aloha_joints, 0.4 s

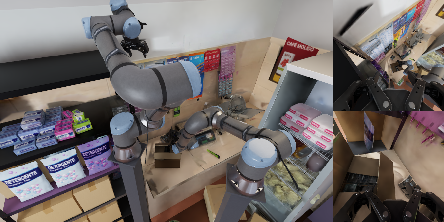R joints -44 -196 -54 12 113 -60, 554 228 -464, 7 63 -77, 91 27 30, 88. L joints -44 -53 -111 -86 71 41, 369 364 406, 46 -1 -89, 1 -100 2, 88. Camera -538 -82 748, 77 23 -60, 29 -96 0
[-0.772, -0.924, -1.944, -1.509, 1.232, 0.723, 1.00, -0.767, -3.413, -0.937, 0.211, 1.969, -1.045, 1.00]

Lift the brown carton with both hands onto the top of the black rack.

[-0.772, -0.924, -1.944, -1.509, 1.232, 0.723, 1.00, -0.851, -3.402, -0.872, 0.037, 2.096, -1.081, 1.00]
